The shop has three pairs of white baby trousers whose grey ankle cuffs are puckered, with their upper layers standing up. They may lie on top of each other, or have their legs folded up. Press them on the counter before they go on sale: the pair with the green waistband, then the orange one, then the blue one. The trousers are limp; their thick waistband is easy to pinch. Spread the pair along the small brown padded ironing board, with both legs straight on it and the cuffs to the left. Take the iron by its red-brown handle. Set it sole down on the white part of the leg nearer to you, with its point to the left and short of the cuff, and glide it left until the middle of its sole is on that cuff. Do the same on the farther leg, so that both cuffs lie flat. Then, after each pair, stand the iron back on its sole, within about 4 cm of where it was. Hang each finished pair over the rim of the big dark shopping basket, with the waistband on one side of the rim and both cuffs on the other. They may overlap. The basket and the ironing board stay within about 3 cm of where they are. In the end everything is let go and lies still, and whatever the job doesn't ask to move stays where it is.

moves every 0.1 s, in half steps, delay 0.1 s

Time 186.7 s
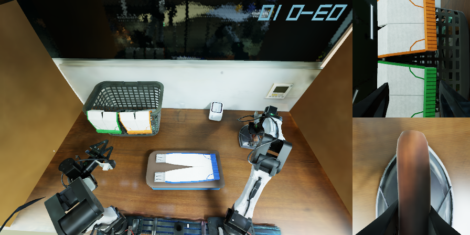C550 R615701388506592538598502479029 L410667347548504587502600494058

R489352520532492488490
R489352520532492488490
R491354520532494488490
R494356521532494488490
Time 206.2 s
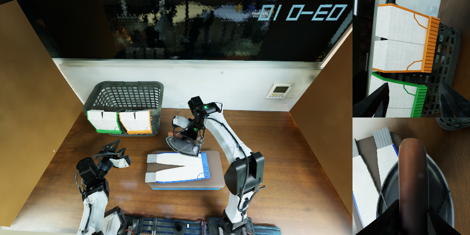C550 R502663354455588513536504593028 L430664344534517592521594475058

R557478523508526501490 L518490501489478486500
R559478524510528500490 L513488504489474486500
R564480528510528500490 L523484502487474484500
R574482530510534500490 L536476500484472480500
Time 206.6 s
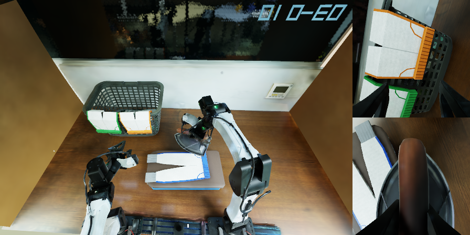C550 R512664358458589519547504588028 L436665342529523593528591469058

R557482525510526500490 L515460505496474487500
R561482526510528498490 L511464506495470485500
R566482527510530498490 L520476501491470483500
R575482532510534498490 L538480495488470480500
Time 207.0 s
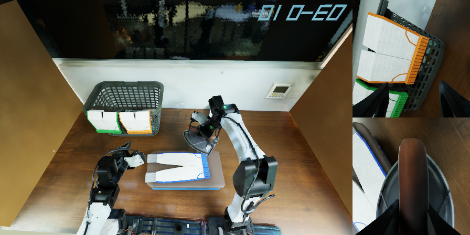C550 R523665361461589524560504580028 L443664341524529593536586464058

R560480528510526498490 L516474501495472485500
R564482530510528496490 L515478504495468483500
R566484531510530496490 L526488500491468481500
R578484537510534498490 L544492494486470478500
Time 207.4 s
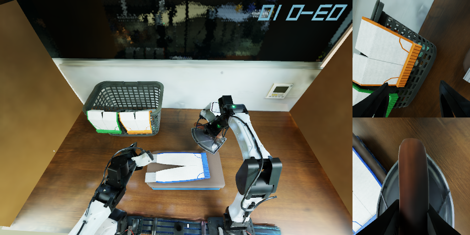C550 R533665365464589530570504571028 L451664339518535592544581461058

R562486530510528496490 L520486501493472481500
R566490531507528495490 L520480501497468480500
R571492534507530495490 L532486497492470479500
R580494541508534497490 L550484493492470475500
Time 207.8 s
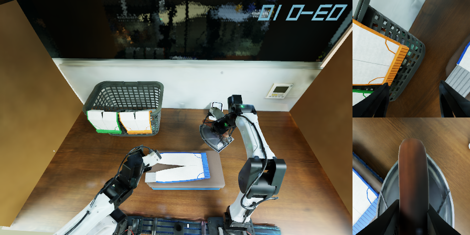C550 R544665368469588535580504560028 L458667338512543589551575457058

R566494539507528495490 L529480501496472478500
R570498543507530495490 L531484501496472476500
R575502548505532493490 L540484497496472474500
R587504556505536495490 L558486494491472473500
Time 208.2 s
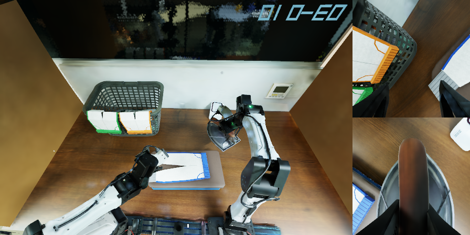C550 R554665370474588540587503549028 L465669336505550586559568457058

R572502551505528493490 L540484499496476476500
R579494555507530491490 L542482499498474474505
R585484558510534490490 L550486495496474474505
R596480564513538492490 L566492493491472471500
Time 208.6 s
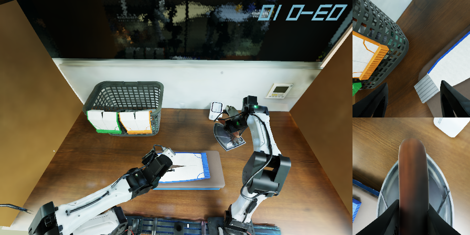C550 R564669373479589540593506536028 L473670334500556583567561458062

R583480557510532490490 L548490498496476474500
R586494554510530488490 L552488497497476472500
R589504556508530488490 L558492494493476473500
R595512557508532488490 L572498492491474471500
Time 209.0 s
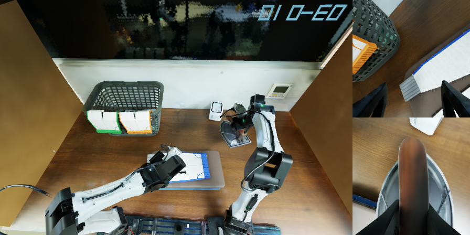C550 R575670377485589543597506523028 L480671333496562578575553461063

R584506550508528488490 L556496494494478475500
R588506550510528486490 L557498492493478473500
R592504551510530486490 L563500489489478473500
R601506558512530486490 L577506487487476472500
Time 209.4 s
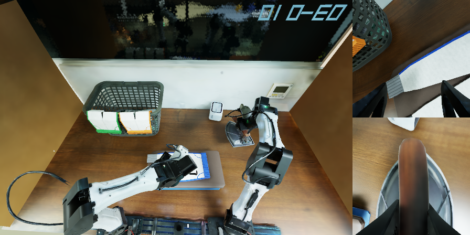C550 R585676380489590543599506511028 L488672332493567574583545467063

R590500551510526486490 L563506489490480475500
R593502547507528484490 L565506487489480473505
R597504546507530484490 L566506484485480474500
R604506551509532484490 L578510482483478474500
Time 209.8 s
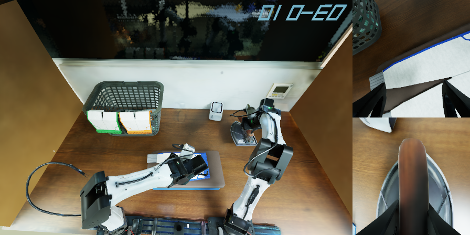C550 R595682384494590543600507501028 L497674330492573568589535473066

R591500547511528484490 L562510485486482478500
R595502544509528482490 L564512485486482476500
R599502544507530483490 L568512482484480476500
R606504551509532482490 L580514480482478477500
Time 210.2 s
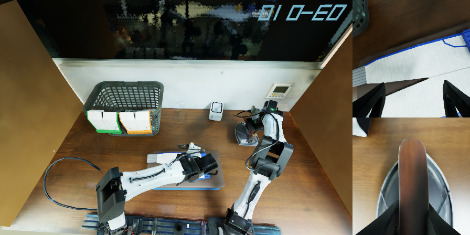C550 R605688388498590544599507490028 L506675329493578562595525479067

R590496541509528482490 L562516481487484482500
R575504532509524482490 L564516481486482480500
R560504528509518482490 L564512481484482480500
R550508530509516482490 L570514482484482478500
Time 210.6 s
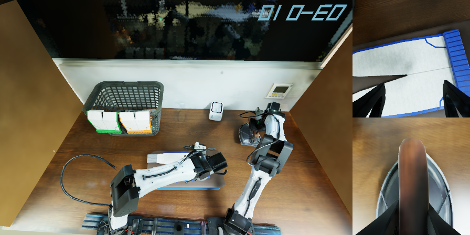C550 R614694390503590543598506481028 L515677327494583555598516486067

R541514523505514485490 L561518479485484482500
R535524514502512486490 L549516479485486486500
R530532507500512488490 L544512482488488488500
R529532505498510488490 L538510485490490490500
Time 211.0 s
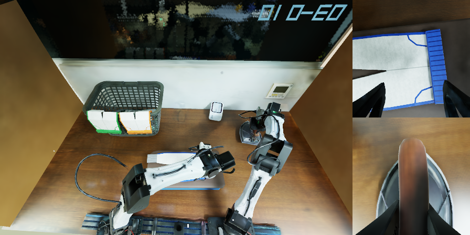C550 R616695393505588547598505479028 L523679325497587549600507494067

R529528503498510488490 L534510486492492491500
R529522505500510486490 L530510487493494493500
R530514507500510486490 L524510488495496495500
R529516505498510486490 L525510490495496495500
